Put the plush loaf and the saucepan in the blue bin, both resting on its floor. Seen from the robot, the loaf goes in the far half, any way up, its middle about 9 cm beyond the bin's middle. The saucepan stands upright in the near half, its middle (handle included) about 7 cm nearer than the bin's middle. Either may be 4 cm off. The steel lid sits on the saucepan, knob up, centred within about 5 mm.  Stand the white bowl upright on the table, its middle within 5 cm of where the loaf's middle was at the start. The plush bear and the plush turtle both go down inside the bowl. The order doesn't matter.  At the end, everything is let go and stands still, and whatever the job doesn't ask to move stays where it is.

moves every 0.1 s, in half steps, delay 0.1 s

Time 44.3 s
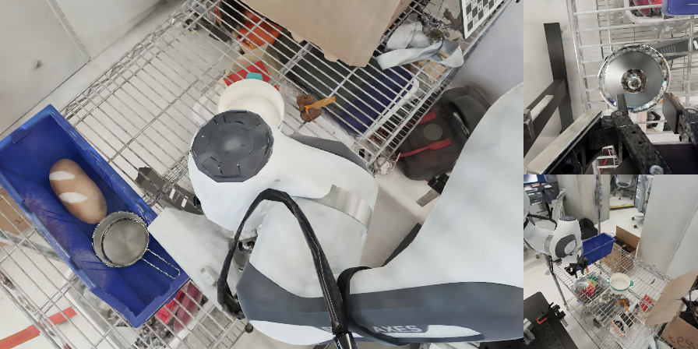C570 R493667285500600500428500570039e577524255

hold
hold
hold
hold
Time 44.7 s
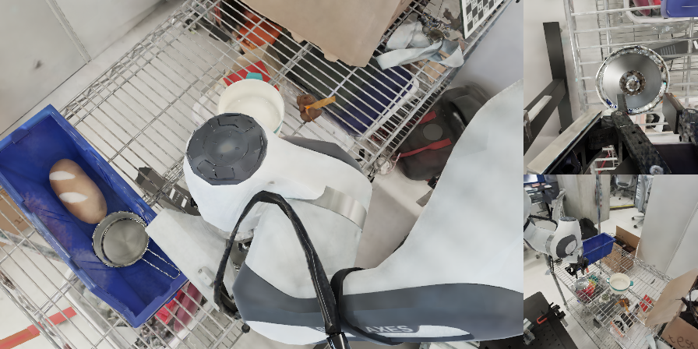C570 R492668285500600501428500570039e576525255

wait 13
R504524499500500500495
R506548500500502500495
R506552501
R501564502
R495564505
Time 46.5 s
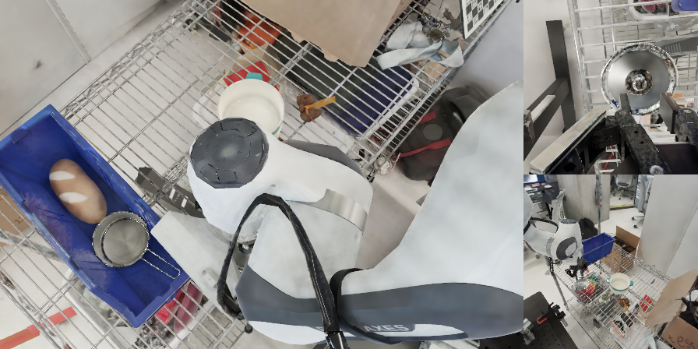C570 R494671284502600500429501570034e575526256

R490560506
R488554505
R486542507
R482536508
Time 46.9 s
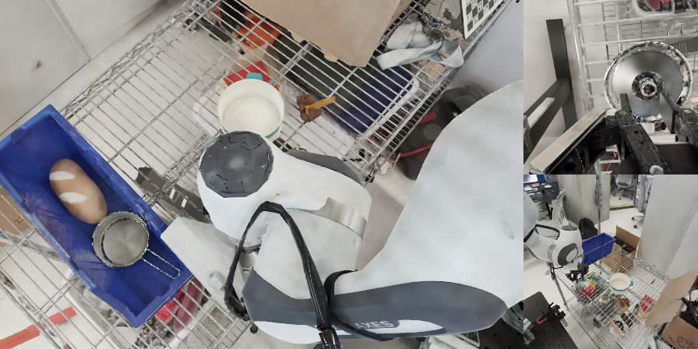C570 R496678284503600500429502570034e572529257

R480532507
R480534507
R480536507
R482538508
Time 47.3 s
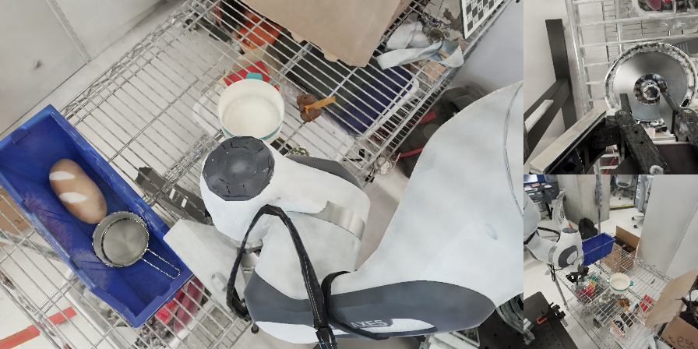C570 R496680284503600500429502571034e571530257

R482534508
R480528507
R480522507
R480520507
